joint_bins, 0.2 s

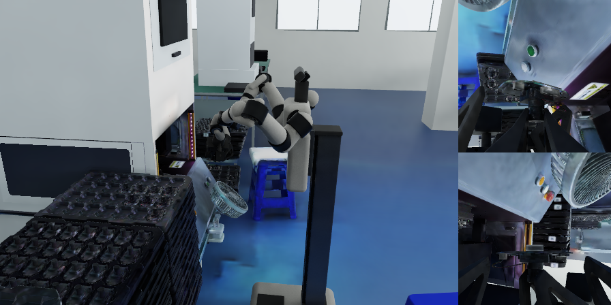R joints 42 146 58 -140 -83 12 8, 375 13 99, 26 82 -51, -96 28 -5, 88. L joints 42 145 84 -136 -68 -38 4, 377 20 112, 28 -40 -87, 93 33 15, 13. Camera 66 1790 782, 13 -93 -34, -99 -13 0

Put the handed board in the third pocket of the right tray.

129 137 126 131 130 137 127 254 128 128 128 128 128 128 128 0
